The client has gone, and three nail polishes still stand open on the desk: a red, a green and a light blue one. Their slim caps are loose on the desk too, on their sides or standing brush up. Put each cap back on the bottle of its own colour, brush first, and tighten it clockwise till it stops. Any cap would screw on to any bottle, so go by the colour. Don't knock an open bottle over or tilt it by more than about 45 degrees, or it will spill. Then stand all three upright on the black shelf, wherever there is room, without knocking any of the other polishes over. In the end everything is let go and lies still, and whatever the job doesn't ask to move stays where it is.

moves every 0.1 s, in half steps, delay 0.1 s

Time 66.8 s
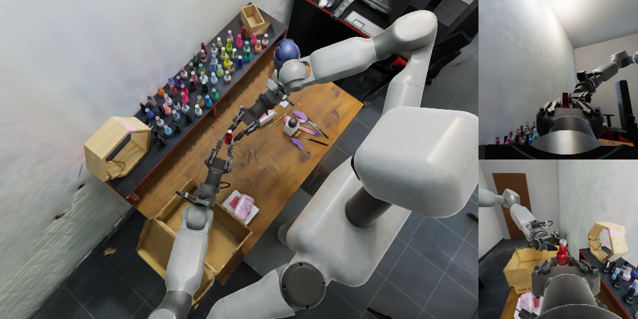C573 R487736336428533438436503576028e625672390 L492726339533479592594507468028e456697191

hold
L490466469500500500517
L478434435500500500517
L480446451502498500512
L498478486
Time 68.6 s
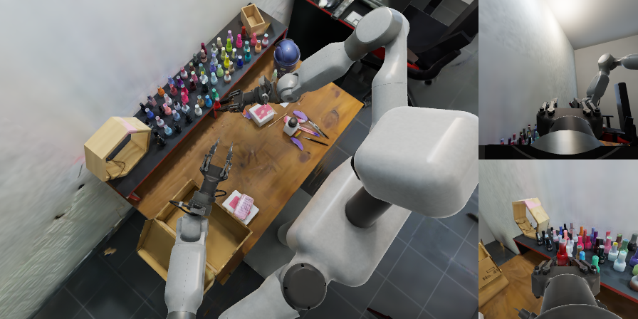C573 R475773390411545502508512599028e600666391 L490718330533479592594507468044e461694181

R550570631516540484490e441496491
R534538581511524489490e463498493
R512514530504508497490e482498496
R501502506
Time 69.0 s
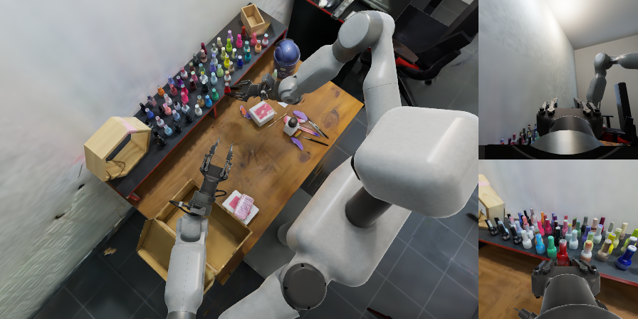C573 R484785413419552528534502594028e590666390 L490718330533479592594507468044e461694181

hold
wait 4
R480506518
R460516533
R464518528
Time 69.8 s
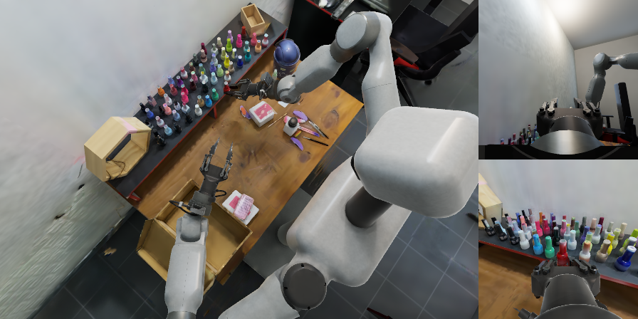C573 R482786416419551528534502594028e588667390 L490718330533479592594507468044e461694181

R480520514e505532511
R496520501e517530512
R501516504
R503510504500502500514
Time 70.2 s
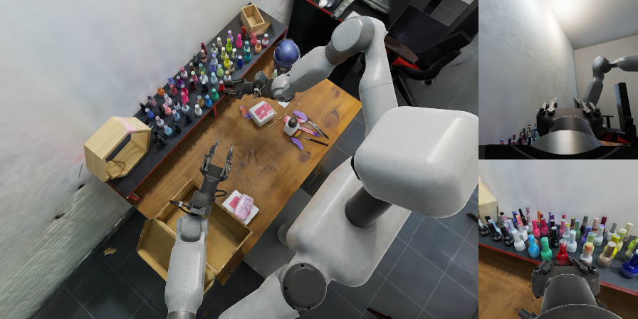C573 R478789418419551528533502594028e587672391 L490718330533479592594507468044e461694181

R502504502500500500510
R502504500500500498508
hold
hold
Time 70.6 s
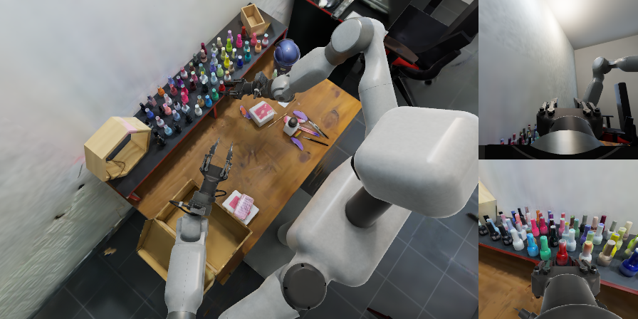C573 R478790418419551528534502594037e588672392 L490718330533479592594507468044e461694181

hold
R523484491
R546466484
R571442479e599460500
R581426478e624454493
R552446490
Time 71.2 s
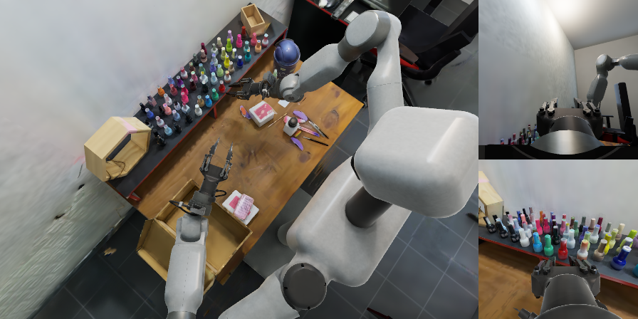C573 R488783414419552528533500595037e597667391 L490718330533479592594507468044e461694181

R518476500
R502494502
hold
hold
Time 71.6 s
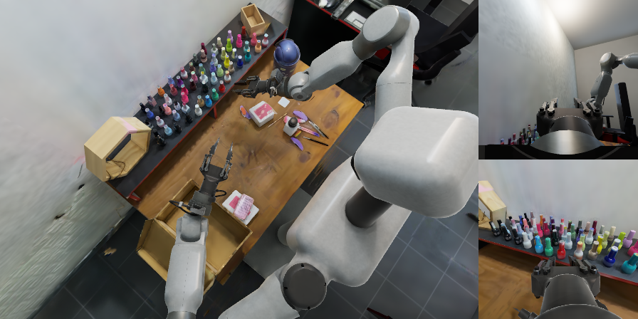C573 R492778414419551528534501594037e606664391 L490718330533479592594507468044e461694181

hold
hold
hold
hold
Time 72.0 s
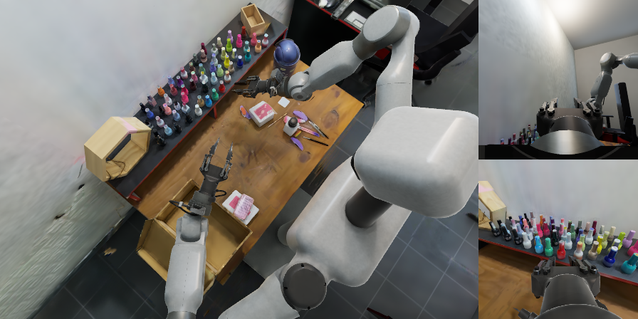C573 R492778414419551528534501594037e606664391 L490718330533479592594507468044e461694181

hold
hold
hold
hold
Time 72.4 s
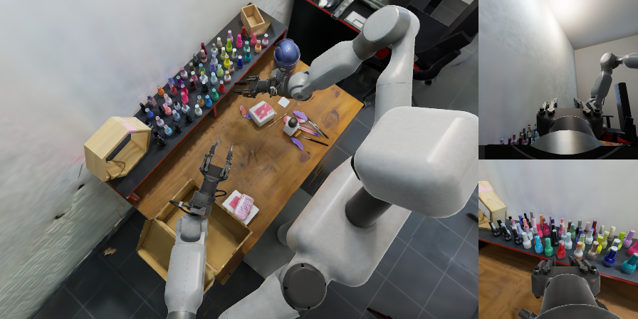C573 R492778414419551528534501594037e606664391 L490718330533479592594507468044e461694181

hold
hold
hold
hold
